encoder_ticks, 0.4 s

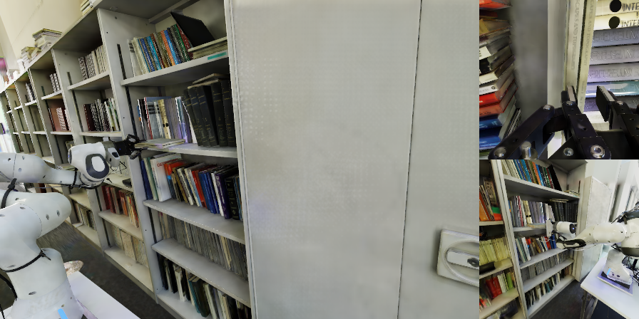R joints -61 -66 91 -134 44 197 118, 588 313 461, 100 -8 -4, 4 2 100, 29. Camera -116 -828 621, 78 58 -22, 58 -81 -9
1351,1292,3086,524,2554,4289,3391,29

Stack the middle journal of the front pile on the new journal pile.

1288,1308,3114,578,2541,4300,3399,29
